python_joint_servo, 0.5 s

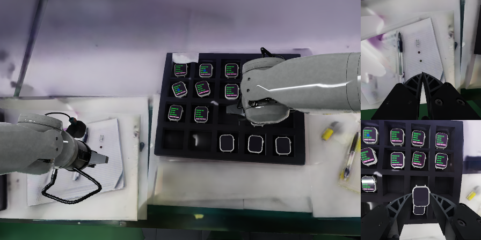R joints 5 -63 -38 -105 163 7 -56, 347 -85 68, 10 -5 -99, 1 -100 5, 37. L joints -45 -38 99 -122 -131 18 19, 234 341 60, 0 0 -100, -9 -100 0, 7. Camera 137 -2 846, 26 14 -96, 3 -99 -14
right.servo_j([0.082, -1.098, -0.670, -1.835, 2.840, 0.122, -0.982])
right.gripper.move(0.037)
left.servo_j([-0.783, -0.655, 1.724, -2.132, -2.279, 0.310, 0.336])
left.gripper.move(0.007)

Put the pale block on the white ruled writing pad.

right.servo_j([-0.117, -1.481, -0.482, -1.732, 2.841, -0.201, -1.156])
right.gripper.move(0.030)
left.gripper.move(0.002)
